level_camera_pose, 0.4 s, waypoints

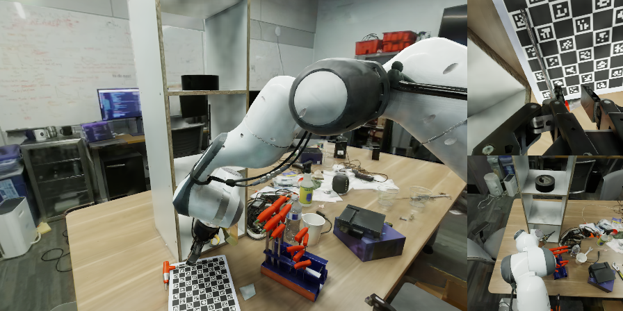R -146 555 629, -41 91 1, -2 0 -100, 21. Camera 628, 0 29 96, 100 0 0
R463639407459591501498500400021

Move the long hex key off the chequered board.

R460649414460591492518500402022
